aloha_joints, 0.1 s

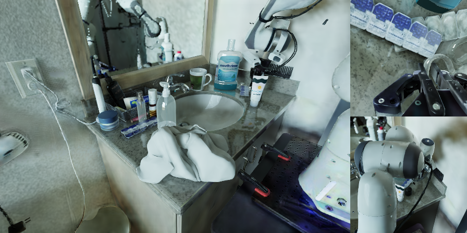R joints -35 27 -14 -116 24 149 62, 433 -466 16, 18 -3 -98, 75 -64 16, 18. Camera 85 544 382, 60 -62 -51, -72 -69 0
[-0.607, 0.466, -0.238, -2.025, 0.412, 2.603, 1.089, 0.21]

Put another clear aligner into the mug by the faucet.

[-0.607, 0.466, -0.237, -2.030, 0.416, 2.617, 1.084, 0.21]
